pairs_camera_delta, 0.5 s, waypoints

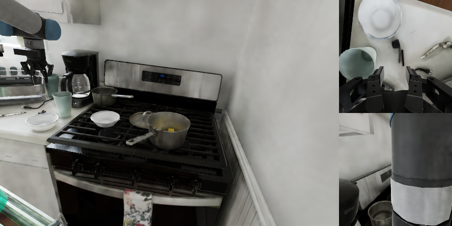R -645 -163 904, -16 89 43, -98 -9 -18, 40. Camera 498, 11 -90 -42

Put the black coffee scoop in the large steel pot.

position x=-17 y=+3 z=-7 rotation rx=-0.3 ry=-0.5 rz=-0.4 grip=-1
